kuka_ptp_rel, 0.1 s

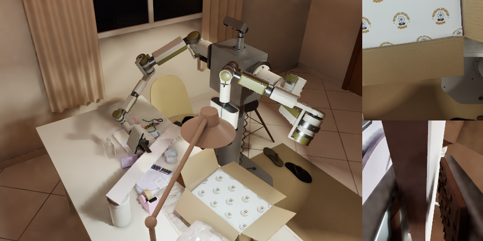R joints -29 72 -40 -10 -66 -45, 560 -58 93, -3 99 -16, -35 14 93, 14. L joints -28 38 -106 -113 108 -57, 410 369 404, 0 3 -100, -1 -100 -3, 84. Camera 1218 1230 1292, -47 -68 -56, -83 56 0

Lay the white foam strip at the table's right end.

R: PTP_REL {A1 0.10, A2 -0.31, A3 -0.77, A4 -0.04, A5 0.48, A6 0.15}
R: GRIP(3.7)
